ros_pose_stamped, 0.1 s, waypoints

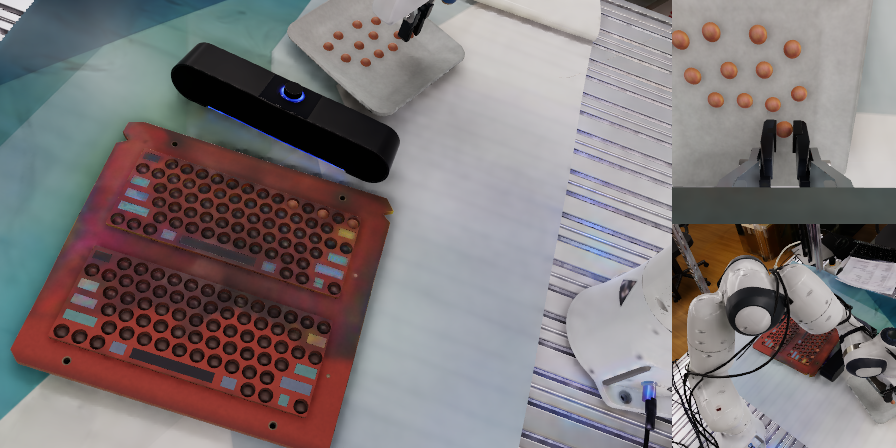R 391 -339 48, 0 -1 -100, -43 -90 1, 14. Camera 385 415 733, 1 -50 -87, -93 -31 18
pose: {position: {x: 0.3913, y: -0.3385, z: 0.0484}, orientation: {x: 0.975, y: -0.223, z: 0.003, w: 0.005}}
gripper: {position: 0.0143}

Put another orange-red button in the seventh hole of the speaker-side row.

pose: {position: {x: 0.3994, y: -0.2753, z: 0.1092}, orientation: {x: 0.963, y: -0.270, z: -0.002, w: -0.002}}
gripper: {position: 0.0104}
